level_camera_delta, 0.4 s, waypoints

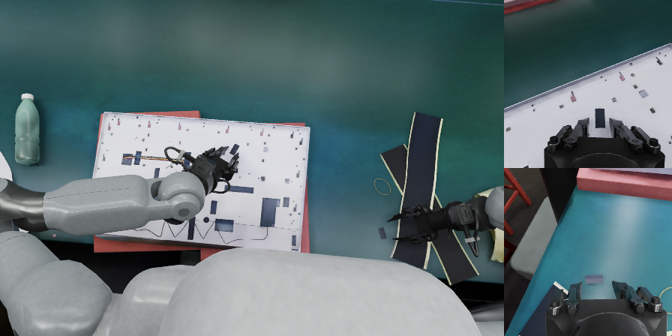R 384 1036 68, -51 86 -11, -22 0 98, 48. L -54 984 272, 31 76 57, 86 3 -51, 32. Camera 1073, 0 97 22, 100 0 0

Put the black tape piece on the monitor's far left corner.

R501501500500502500501 L504504500500500500499
